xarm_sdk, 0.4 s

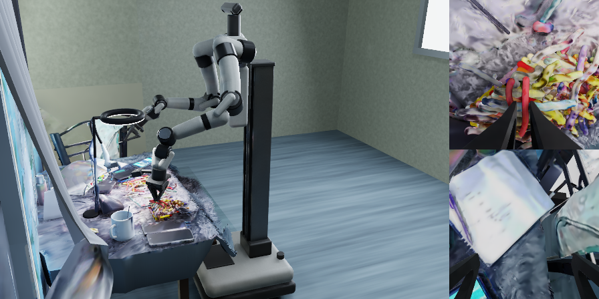R 526 -237 150, 73 -11 -67, 3 -98 20, 89. L 471 358 66, 11 -8 -99, -56 -83 1, 13. Base. Camera 694 1912 835, -29 -89 -34, -95 31 0
right.set_servo_cartesian([525.5, -236.6, 149.7, 163.5, -45.6, 13.9])
right.set_gripper_position(840)
left.set_servo_cartesian([470.6, 357.9, 66.2, 179.5, -7.8, -34.1])
left.set_gripper_position(120)
base.move(0.0, 0.0, 0.0)

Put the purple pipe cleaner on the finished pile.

right.set_servo_cartesian([525.6, -236.7, 149.7, 163.5, -45.6, 13.9])
left.set_servo_cartesian([473.4, 327.1, 108.1, 180.9, -9.3, -36.3])
left.set_gripper_position(121)
